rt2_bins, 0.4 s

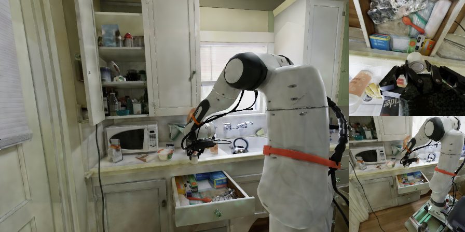R 558 -121 50, 27 -8 -96, 26 97 -1, 58. Camera -92 417 440, 86 -51 -10, -51 -86 -4

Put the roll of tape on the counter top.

0 203 126 120 127 128 122 203
